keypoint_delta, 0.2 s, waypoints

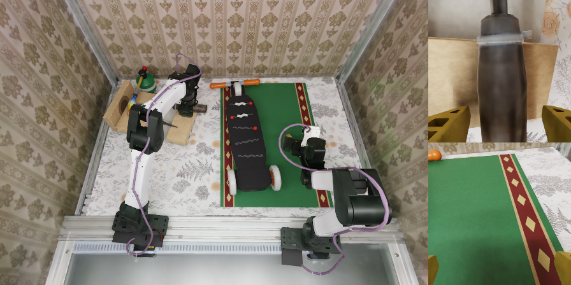R 329 856 495, 11 43 90, 99 1 -12, 93. L -141 866 674, -10 94 31, 13 -30 94, 57. Camera 938, -3 87 49, 100 3 0

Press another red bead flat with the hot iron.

R500500500500500500500500500 L501506500497502495500499504
